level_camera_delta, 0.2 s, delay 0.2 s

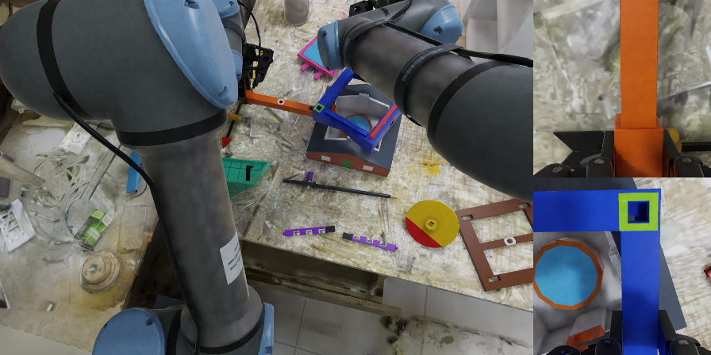R 187 720 567, 1 100 0, 64 -1 77, 23. L -164 803 609, 0 100 0, -32 0 -95, 29. Camera 885, -12 91 40, 99 13 0

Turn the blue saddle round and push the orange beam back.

R491501506500485500477 L500500500500500500471
